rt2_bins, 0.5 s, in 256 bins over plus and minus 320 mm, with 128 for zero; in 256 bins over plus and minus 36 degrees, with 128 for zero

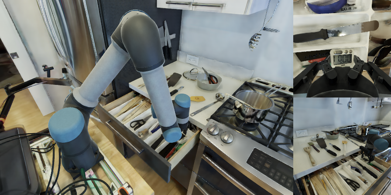R 498 -168 -111, 7 0 -100, 99 -7 7, 77. Camera -68 -505 632, 55 60 -58, 72 -69 -3

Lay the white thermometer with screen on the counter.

0 125 128 139 127 128 128 57
